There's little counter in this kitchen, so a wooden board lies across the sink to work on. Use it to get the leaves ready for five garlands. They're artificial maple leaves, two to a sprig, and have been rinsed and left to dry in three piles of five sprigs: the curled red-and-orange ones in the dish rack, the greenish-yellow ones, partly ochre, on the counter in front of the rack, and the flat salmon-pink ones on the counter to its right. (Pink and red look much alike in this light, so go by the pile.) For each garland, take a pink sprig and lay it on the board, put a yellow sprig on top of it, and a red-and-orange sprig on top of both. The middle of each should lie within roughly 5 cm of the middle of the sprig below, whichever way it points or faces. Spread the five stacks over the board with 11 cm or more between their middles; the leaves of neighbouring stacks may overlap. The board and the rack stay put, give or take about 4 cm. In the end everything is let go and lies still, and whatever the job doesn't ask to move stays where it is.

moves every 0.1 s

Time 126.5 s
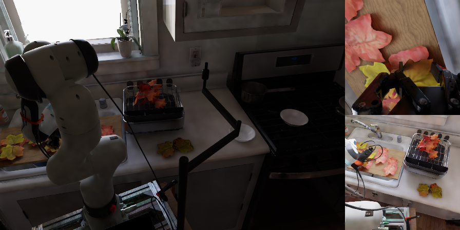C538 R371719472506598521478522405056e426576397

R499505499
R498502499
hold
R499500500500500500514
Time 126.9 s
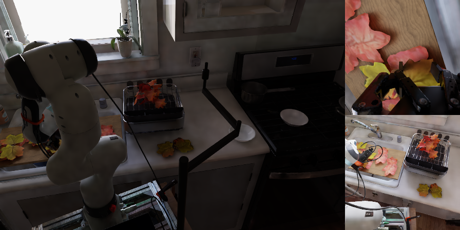C538 R371719471506598521478521405056e425576398

R499500500500499500514
R499500500500500500514
R499500500500500500506
hold
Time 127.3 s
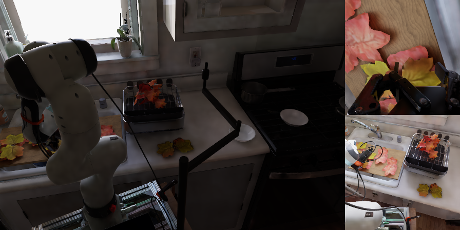C538 R371719471506598521479522405070e425576397

hold
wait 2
R499494499
R499488498
R500475496
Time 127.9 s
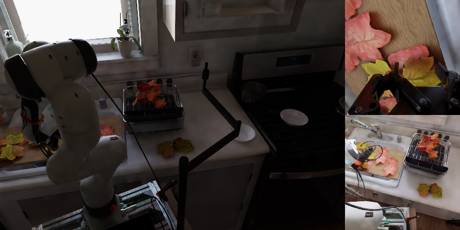C538 R370719472505598521478522405069e425576396

R502463493499501499500
R512452495497501498508
R520445497496502498508
R533445502494506498506
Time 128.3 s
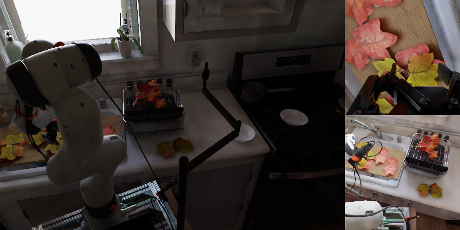C538 R373708473508598520474521406078e431576388

R541448505493508498500
R550456506492512498500
R555463508491515498500
R562471508491518499500
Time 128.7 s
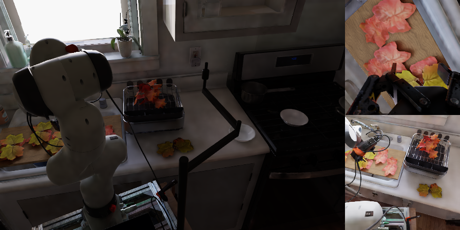C538 R388695478514598513461518410078e438577380

R565477508492519500500
R569484506494520500500
R572488504496520501500
R575493502497521500500
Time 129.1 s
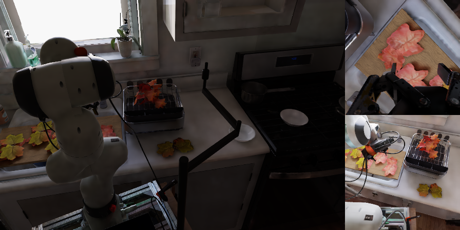C538 R409691483516599506441514420078e439578377

R578496500498521500500
R580501498499522499500
R581505496500523499500
R580510493500524499500
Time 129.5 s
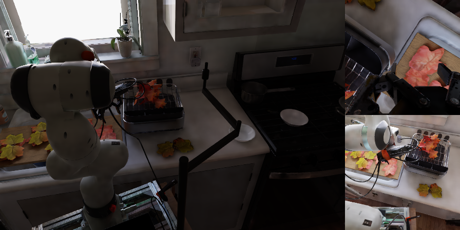C538 R434691485518598501424515437078e439578376

R579513493501524499500
R576517495502524499500
R574521497503523498500
R573527497505523498500
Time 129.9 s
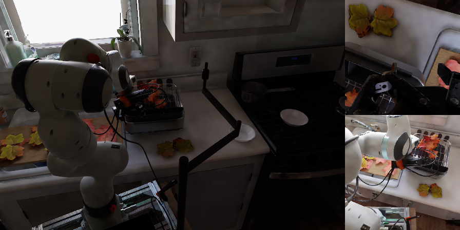C538 R459694484520598500411518458078e438578378

R574532496506523498500
R573535495507520499500
R573535495507517499500
R563531496505511500500
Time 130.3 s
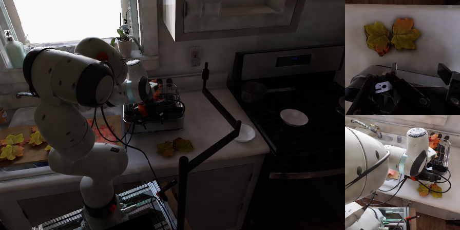C538 R482703483521598503405522479078e438576386

R553527497503507500500
R539520499501503500500
R530514501
R518508502
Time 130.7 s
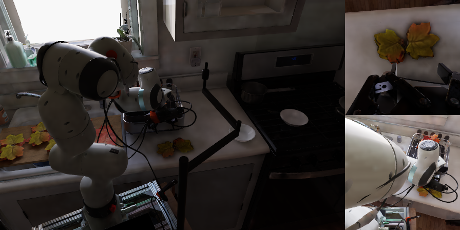C538 R494709483522598504403522486078e441576394

R510504501
R505502501
R503501500
R502501499
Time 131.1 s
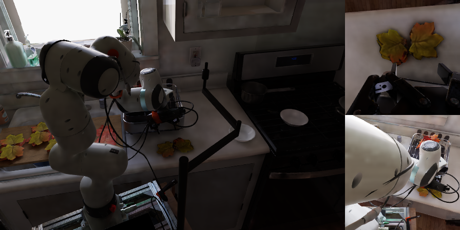C538 R495709483522597504404522486078e441576396

hold
hold
hold
hold
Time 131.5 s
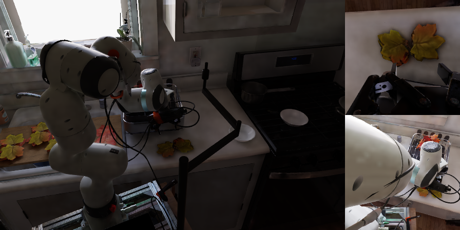C538 R496709483522597504404522484078e441576396

R497500501
R497500502
R498500501
hold
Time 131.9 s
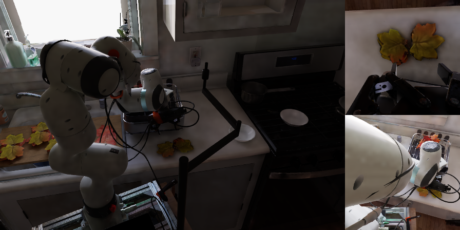C538 R496710483522598504404522483078e441576396

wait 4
R499503495
R499507489
R498517476
R497526464499500500500
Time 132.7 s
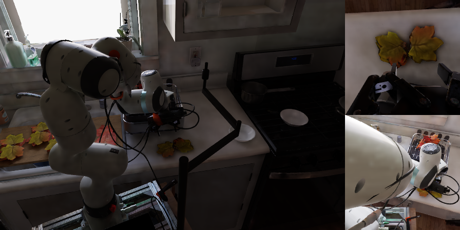C538 R496712480521598503404521484078e442576396

R498536458
R499541457
R501541468501500499500
R503540479503500499500
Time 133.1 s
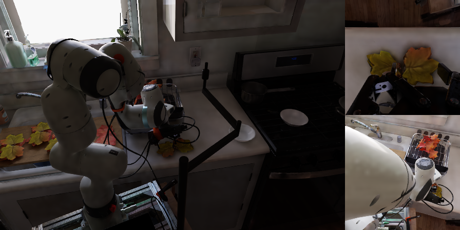C538 R496723470521598504404521483078e443577399

R504533489
R504528494
R502519497
R502511498
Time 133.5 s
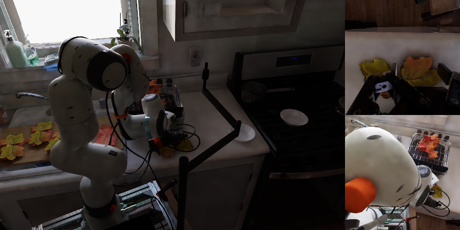C538 R496730468521598505404521483078e446578407

R503505499
R503502499
R502501499
R502501499
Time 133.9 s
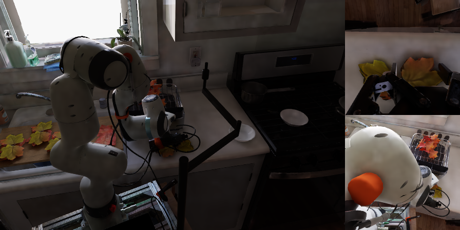C538 R497731468521598505404521483078e446579409

R502501499
R502501498
R501501498
hold
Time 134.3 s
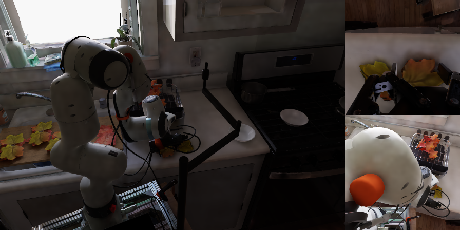C538 R497732468521598505404522484078e447579409

hold
hold
hold
hold
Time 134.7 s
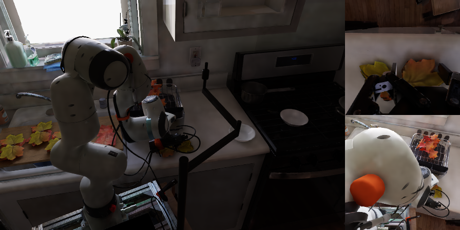C538 R497732468522598505404522484078e447579409

hold
hold
R500500500499500500467
R500500500499500500467
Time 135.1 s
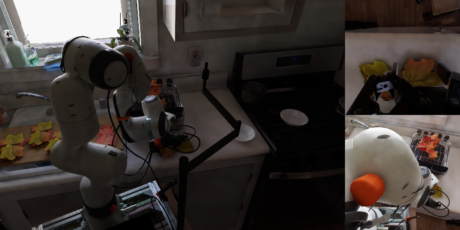C538 R497732468522598505404522484075e447579409

R500500500499500500469
R501500499499500500479
R501500499499500500488
R501500499499500500489
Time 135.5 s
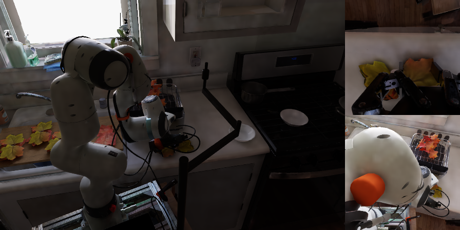C538 R497732468522597506404522483055e447579409

R501500499499500500489
R501494499
R500488499
R499476499
R498463499499499501490
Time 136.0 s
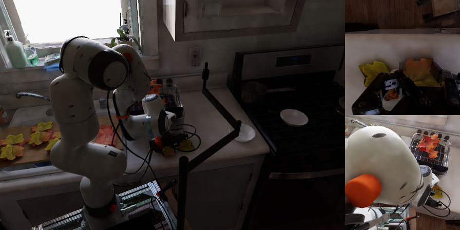C538 R498730468522597503404522484055e446578406

R494444498498496503490
R489429497496493505490
R481420495494488508490
R473416493493484510490
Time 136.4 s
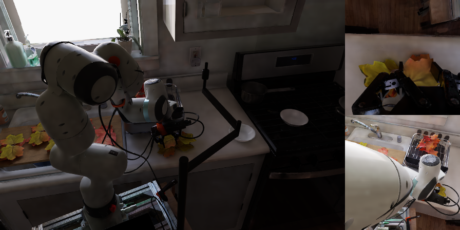C538 R499715467520598497404519480055e441576391

R465422491494480512490
R460428491495477512490
R452440492497476511490
R447448495499475510490
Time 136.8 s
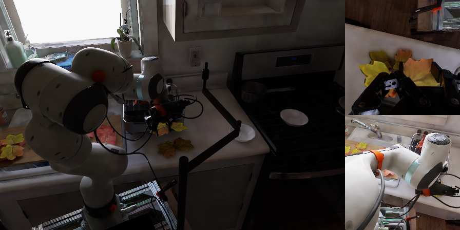C538 R489692464512599491409507458055e438580368

R441458502501475508490
R438465508502475507490
R434474517503474506490
R431481523504474505490
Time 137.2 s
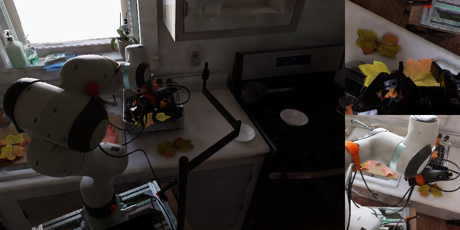C538 R473681467509599494421504438055e439584358

R429490529505473504490
R427497532505472503490
R425505534505471503490
R424511537506470503490
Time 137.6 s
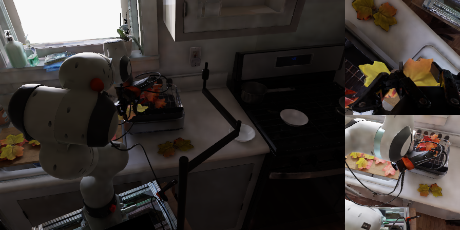C538 R452679476510600501440506420055e443584359

R424518537505469502490
R424524537505469502490
R424529536505470502490
R425533535504470502490
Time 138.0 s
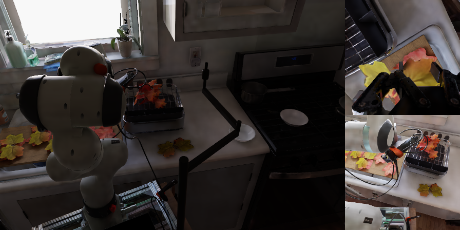C538 R430684486509599509467511406055e446581368

R428537532505471501490
R430540530505471501490
R435545527506474501490
R439548525506477501490
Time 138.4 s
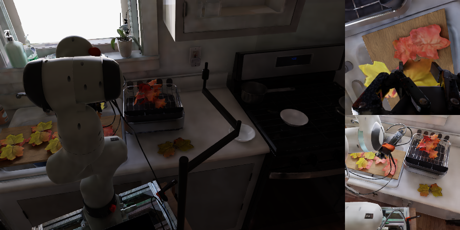C538 R410695494505598517493517402055e442577383

R449552520505483501490
R458554517504487501490
R472550513503491500490
R482545510502493500490
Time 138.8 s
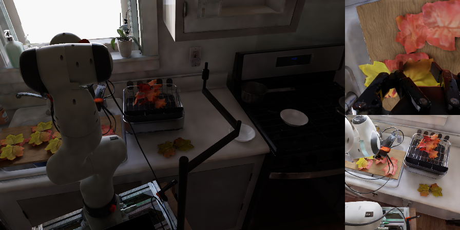C538 R398709498503598520504520402055e433576399

R490535508502496500490
R493527507502497500490
R495518506
R496513506
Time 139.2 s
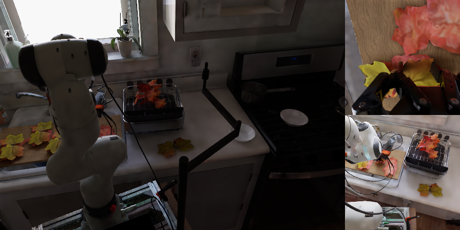C538 R397718498503598520508520402055e429577407

R497507506
R497503505
R498501505
R498499505
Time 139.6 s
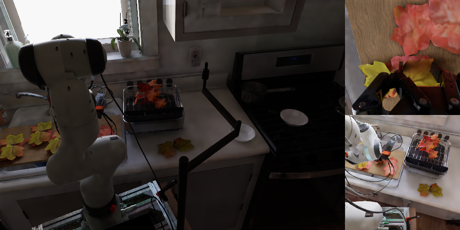C538 R397720498503598520508520402055e428577409

R498499504502500501514
R498500504502500501514
R499500503502500501514
R500500502501500500506
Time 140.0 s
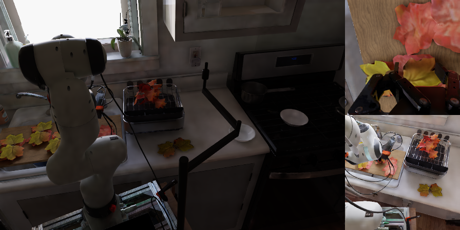C538 R396719499502598521508521403069e427578409

R500501501
hold
hold
hold
hold
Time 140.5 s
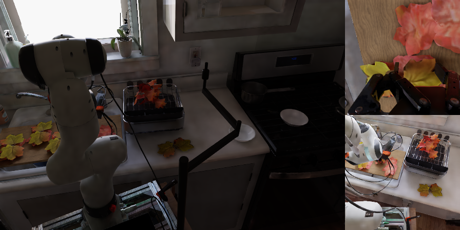C538 R396720500502598522508521403069e427578409

R499493498
R499487497
R502474494500501500500
R506462489499502500500
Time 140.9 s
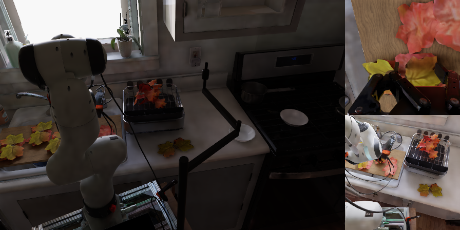C538 R396718500502597522508522403069e428577409

R517452486498506500508
R527447483497509501508
R540448482495516502506
R550452481494521502500
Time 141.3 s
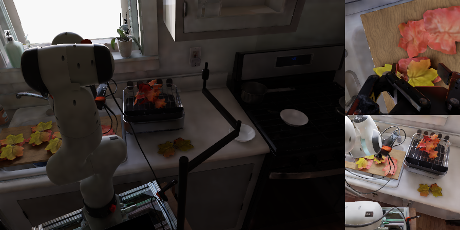C538 R404704499505598520498520402077e436576396

R560459481495527502500
R565464482496531502500
R569471483497534503500
R572475484498535502500
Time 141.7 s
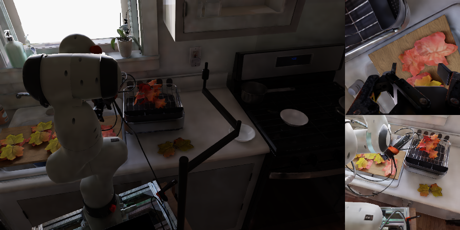C538 R424695497509598515468517407077e441577384

R574481484500535502500
R575485483500535501500
R575491482501535500500
R574496481501535500500
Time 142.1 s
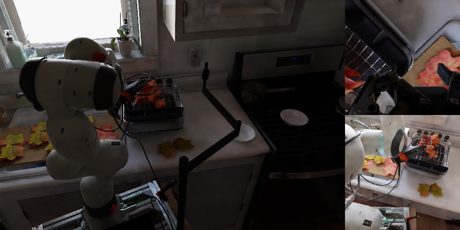C538 R447691494513598512436518425077e442578378

R572503480502534499500
R570508479502534499500
R567516479504533499500
R564524480506533499500
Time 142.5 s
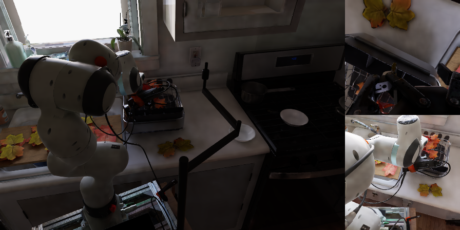C538 R469693490518598510414521453077e440578378

R563534479508530499500
R562540478509528500500
R555539478507520500500
R548536480505514501500
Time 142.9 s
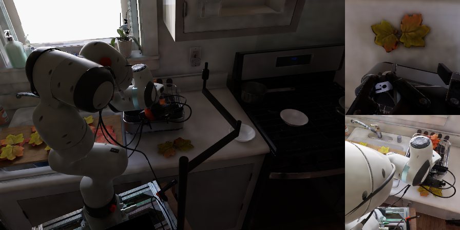C538 R488703484521597514405524480077e439577384

R534527485503508500500
R524520489501504500500
R513512493
R506506496
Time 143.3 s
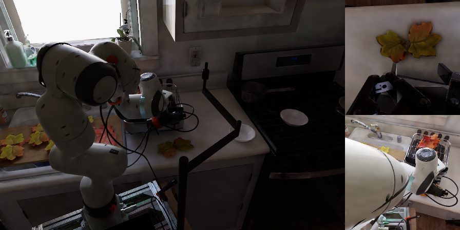C538 R495709482522597514404524485077e441576390

R504502497
R503500498
R503499498
R503499498
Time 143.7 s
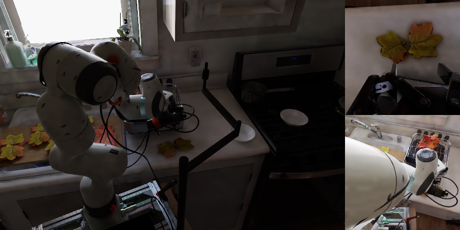C538 R495709481522597514404524486077e441576390

R502500498
hold
hold
hold
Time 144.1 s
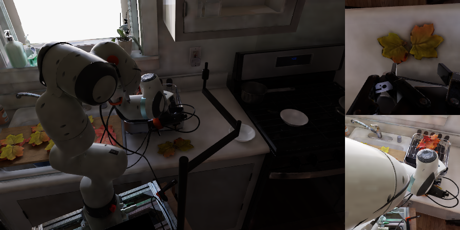C538 R496709481522596514404524485077e441576390

hold
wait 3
R499505495
R499509491499500501500
R500520481495498501500
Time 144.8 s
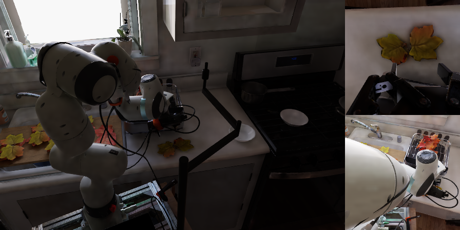C538 R496711480522597513404524484077e441576391

R501530472492497501500
R502539469491495500500
R504544469491494500500
R506544478495495500500
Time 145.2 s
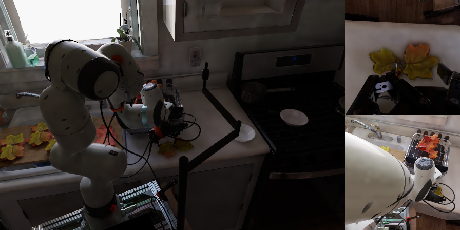C538 R496719472521597507405522479077e442577396

R508541487498497500500
R508533494
R508527498
R507517500
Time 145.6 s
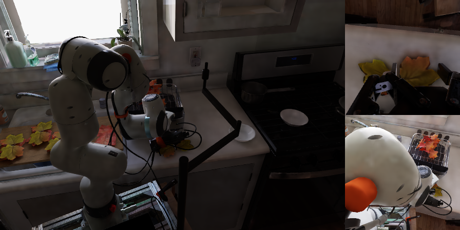C538 R497730468520598506406521475077e446578407

R508509502
R508504502
R507501502
R506500502
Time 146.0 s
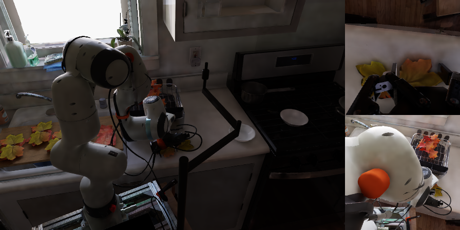C538 R497733469520598506406521474077e447579411

R505500502
R505499502
R505499501
R504499501
R502500501
